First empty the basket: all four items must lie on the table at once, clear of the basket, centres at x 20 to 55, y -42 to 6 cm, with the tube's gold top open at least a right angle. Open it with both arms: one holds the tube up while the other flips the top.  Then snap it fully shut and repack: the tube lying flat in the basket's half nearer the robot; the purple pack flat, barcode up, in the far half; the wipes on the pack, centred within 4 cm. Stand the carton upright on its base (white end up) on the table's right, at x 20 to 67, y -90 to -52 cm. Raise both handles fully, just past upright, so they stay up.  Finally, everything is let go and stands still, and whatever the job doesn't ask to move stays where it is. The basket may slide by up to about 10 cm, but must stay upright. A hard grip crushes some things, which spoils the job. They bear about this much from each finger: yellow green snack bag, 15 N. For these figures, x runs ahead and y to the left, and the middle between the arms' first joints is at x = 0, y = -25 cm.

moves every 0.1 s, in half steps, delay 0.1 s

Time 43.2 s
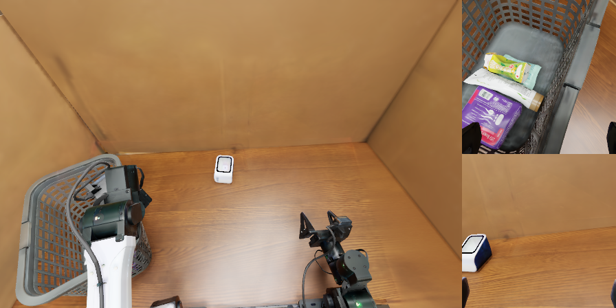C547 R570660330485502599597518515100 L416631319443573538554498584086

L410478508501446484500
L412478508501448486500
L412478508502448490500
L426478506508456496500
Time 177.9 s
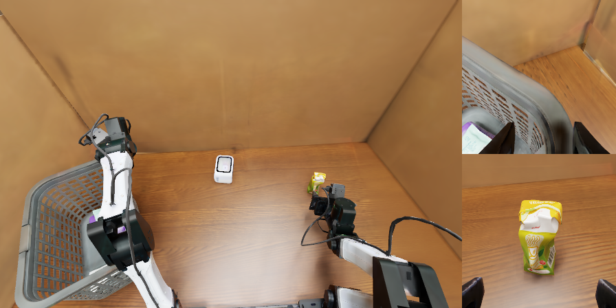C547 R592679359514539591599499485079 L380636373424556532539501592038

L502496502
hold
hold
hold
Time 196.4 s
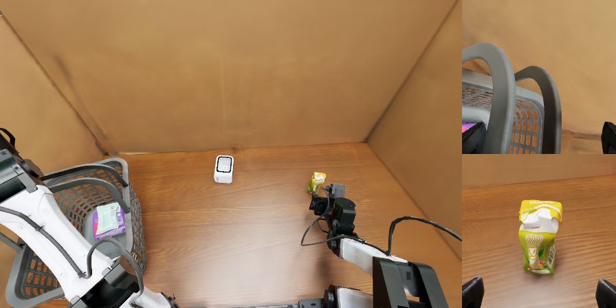C547 R592679359514539591599499485079 L362599313419556516464430562078

L508496508
L508496508
L508496508
L506498506
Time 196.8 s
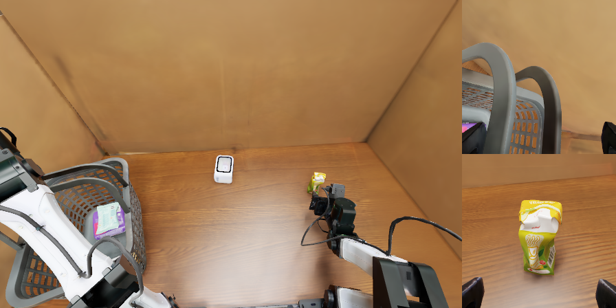C547 R592679359514539591599499485080 L362599313418556516464430562078

L504498504
hold
hold
L502504494
L501510486
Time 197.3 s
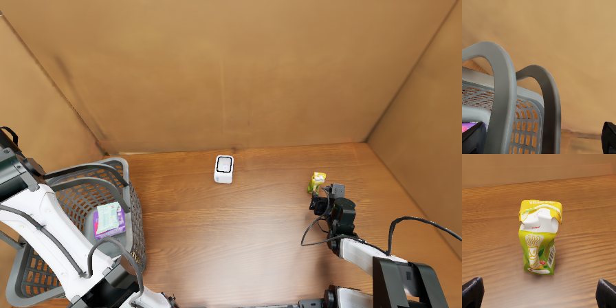C547 R592679359514539591599499485080 L362599313418555516465430562078

L517510479
L532510467
L550498458
L560486455
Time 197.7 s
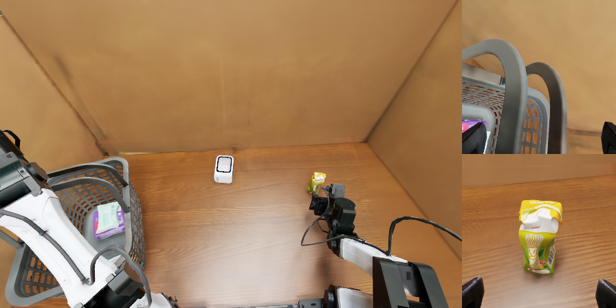C547 R592679359514539591599499485080 L365599312418554518466428561078

L563482441
L556478427
L542478426
L533476431
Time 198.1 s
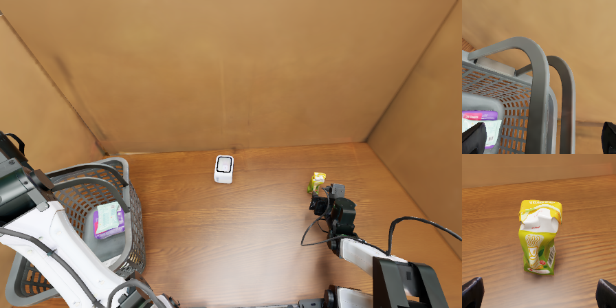C547 R592679359514539591599499485080 L375595305419555520466429561078

L521482445
L514490459
L505500472
L503504478
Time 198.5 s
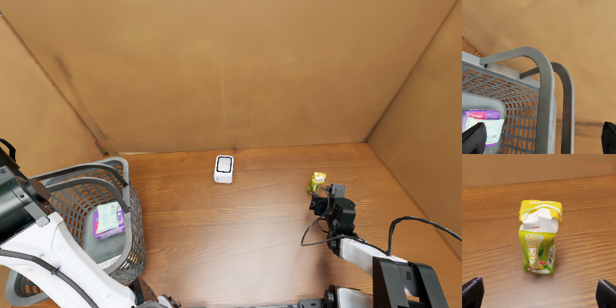C547 R592679359514539591599499485080 L379591299418554520466427560078

L501506478
L501506478
L501504478
L501504478
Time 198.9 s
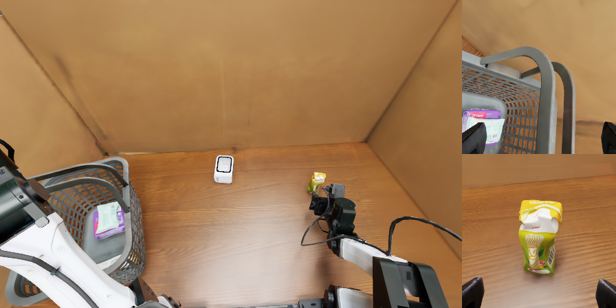C547 R592679359514539591599499485080 L379591299418554520466427560078

L503504484
L502504490
L500506496
L498508498
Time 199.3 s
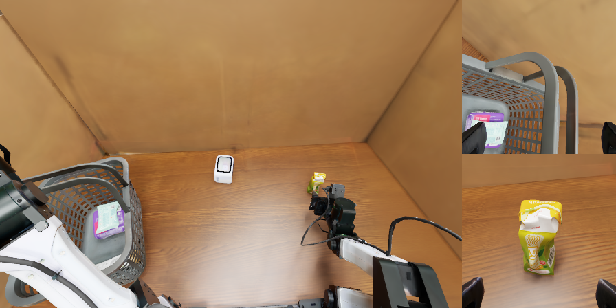C547 R592679359514539591599499485080 L380590296418554519466428561078

L496510502
L498510502
L498508504
L498506504
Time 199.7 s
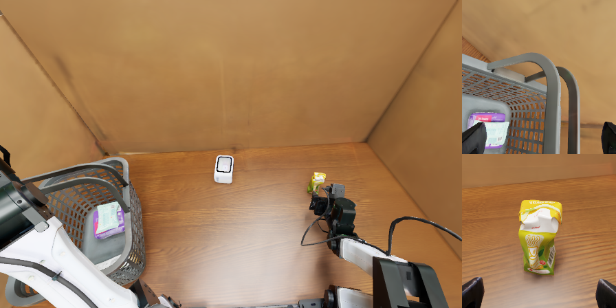C547 R592679359514539591599499485080 L380591296418555518466429561078

L498504502
L498504502
hold
hold
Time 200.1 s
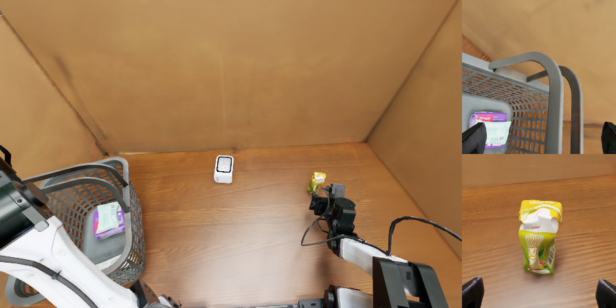C547 R592679359514539591599499485080 L380592296419555518466429562078

hold
hold
hold
hold
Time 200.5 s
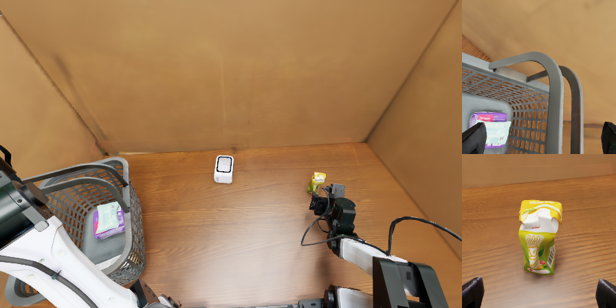C547 R592679359514539591599499485080 L380592296419555518466429562078

hold
hold
hold
hold
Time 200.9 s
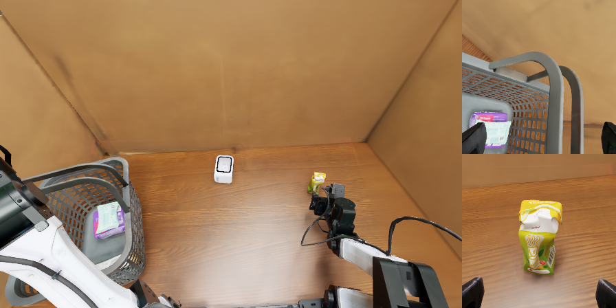C547 R592679359514539591599499485080 L380592296419555518465429562078

hold
hold
hold
hold
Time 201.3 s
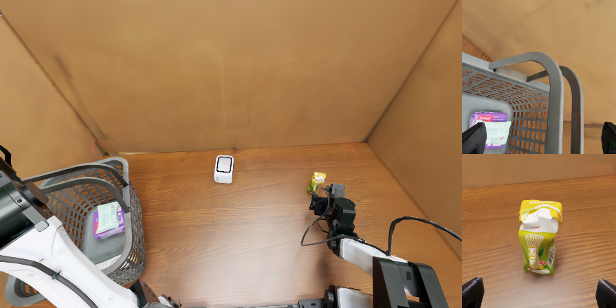C547 R592679359514539591599499485080 L380592296419555518465429562078

done
